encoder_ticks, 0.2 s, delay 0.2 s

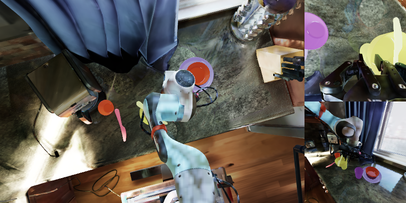R joints -17 7 8 -119 12 117 -46, 523 -40 134, -13 23 -97, -48 84 26, 32. Camera 461 27 1300, 7 -2 -100, -24 -97 0
1853,2129,2140,692,2182,3378,1530,32

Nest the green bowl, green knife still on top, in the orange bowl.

1855,2129,2144,680,2184,3390,1533,0
